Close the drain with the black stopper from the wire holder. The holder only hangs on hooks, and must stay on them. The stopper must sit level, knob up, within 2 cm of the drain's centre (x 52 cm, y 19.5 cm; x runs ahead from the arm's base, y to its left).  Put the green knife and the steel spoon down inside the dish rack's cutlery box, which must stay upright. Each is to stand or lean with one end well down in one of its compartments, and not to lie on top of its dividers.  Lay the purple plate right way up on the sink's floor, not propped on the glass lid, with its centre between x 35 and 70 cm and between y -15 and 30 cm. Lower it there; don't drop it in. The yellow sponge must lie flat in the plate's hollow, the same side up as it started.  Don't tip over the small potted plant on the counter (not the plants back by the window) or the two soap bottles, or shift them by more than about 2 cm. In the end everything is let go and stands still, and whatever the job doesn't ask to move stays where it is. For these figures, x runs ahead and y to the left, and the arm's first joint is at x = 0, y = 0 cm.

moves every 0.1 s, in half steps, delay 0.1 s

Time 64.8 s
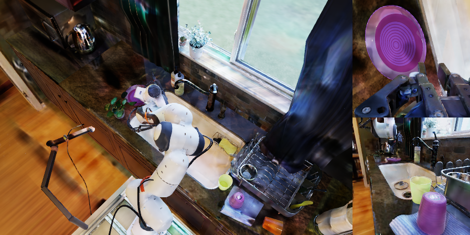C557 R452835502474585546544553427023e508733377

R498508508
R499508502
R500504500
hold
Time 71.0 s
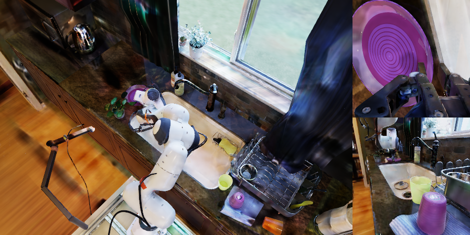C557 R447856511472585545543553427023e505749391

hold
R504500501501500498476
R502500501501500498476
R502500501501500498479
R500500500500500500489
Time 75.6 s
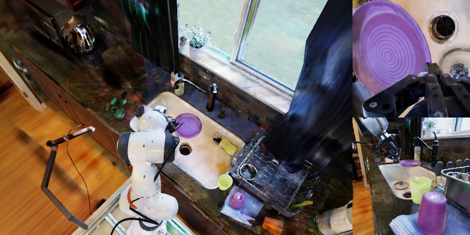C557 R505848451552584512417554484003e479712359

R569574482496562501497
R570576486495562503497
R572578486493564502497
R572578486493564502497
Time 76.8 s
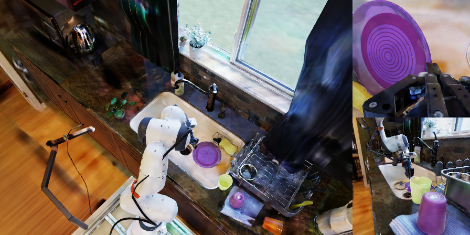C557 R539881437542584467436554555003e493734384

R522676502496520505497
R512658509498512506497
R502626515499506504497
R497600518
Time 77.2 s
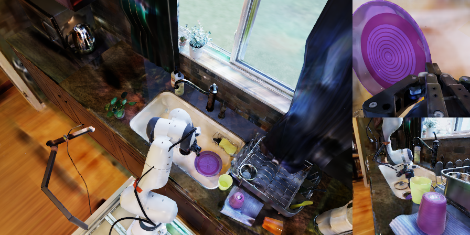C557 R543903435539584462441554560003e498750393

R493576517
R494560515
R493544511
R492536508
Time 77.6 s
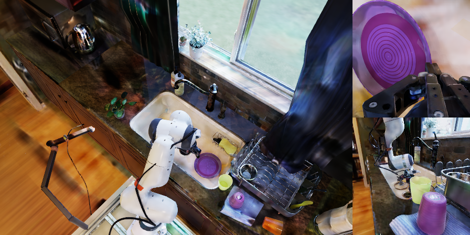C557 R543909436539584462442554561003e499755396

R492530506498498506497
R490528506498498506497
R491526504498498506497
R489526503498498506497
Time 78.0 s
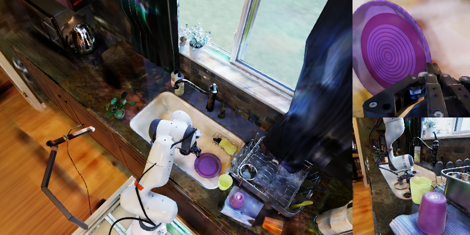C557 R543910436539584462442554561003e499757396

R489526501498498506497
R491520502498496506497
R495510503
R495504503
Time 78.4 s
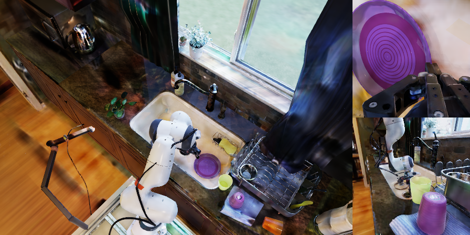C557 R542912436538584462441554560003e500758397

R495502503
R496502501
R496502501
R496502501
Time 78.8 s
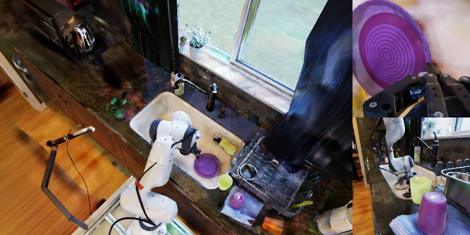C557 R542912437537585462440553560003e500758397

R496502501
R496502501
R496502501
R496502499
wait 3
R500500500500500500514
R500500500500500500514
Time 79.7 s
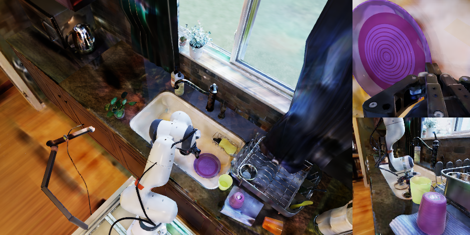C557 R542912437537585463439553560004e500759397

R502498499500502500512
R507492496
R511488497
R513486499
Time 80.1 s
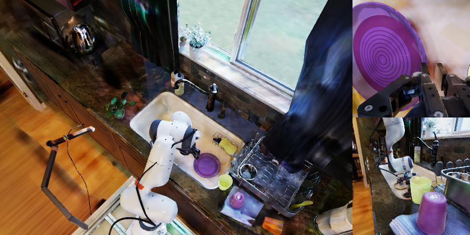C557 R540914437536586463439551560016e500759397

R513486499
R513486499
R511486497
R509488496
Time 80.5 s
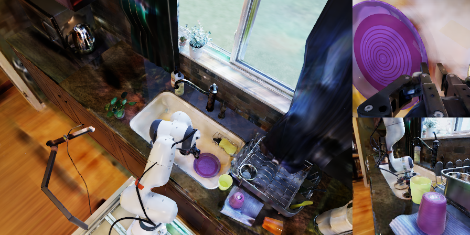C557 R541914438536586463439551561016e500759397

R505488495
R504490495
R501492496
R499494498
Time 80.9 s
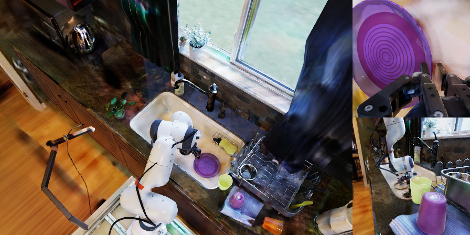C557 R543912437536585463440552561016e500759397

R497498497
R497500497
R497500497
R496500499
R496500499
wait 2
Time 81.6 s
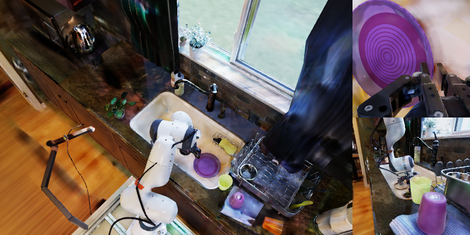C557 R542912437536585462440552560016e500758397

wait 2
R494482507
R488464515
R484436521504508499500
R483412524509518498500
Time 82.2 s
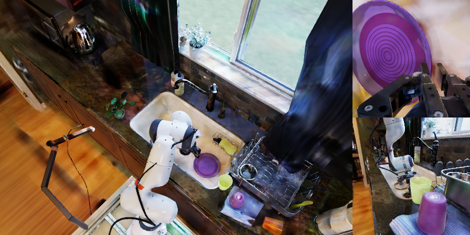C557 R541908439537585463441552561016e499755395

R496400515516536500510
R507394506523550500510
R519398497529560502513
R525402490531566502506
